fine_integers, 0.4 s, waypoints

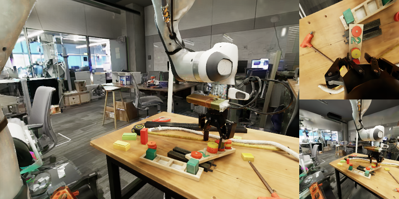R 591 -43 56, -11 1 -99, 16 99 -1, 58. Camera 68 -311 343, 63 75 -21, 76 -65 -2
59091,-4291,5614,-2491,-30232,31,5814

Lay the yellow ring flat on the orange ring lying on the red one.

58812,-4391,5769,-2370,-30212,15,5775
